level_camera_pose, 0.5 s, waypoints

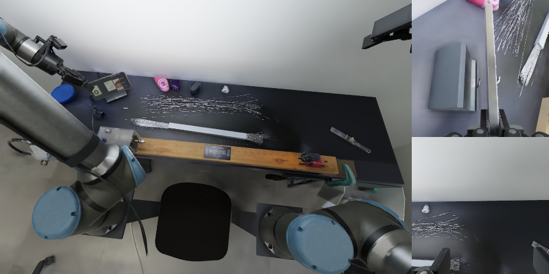R 356 238 289, 4 87 49, 100 1 -10, 87. L -474 581 458, 69 69 -23, 37 -60 -71, 12. Camera 671, 1 93 38, 100 -1 0
R589559322504587549600501490087 L382645365569569477537440429012

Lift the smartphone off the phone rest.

L425628353577559477539427444000
